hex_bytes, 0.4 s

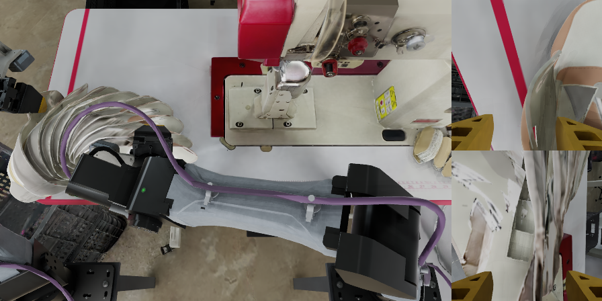R -133 558 233, -13 66 74, 11 -74 67, 45. L -412 617 352, 44 89 12, 88 -40 -27, 40. Camera 697, 0 93 37, 100 0 0

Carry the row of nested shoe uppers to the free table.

8207EB7D07F58018048467FB8107EF7F78027FD920
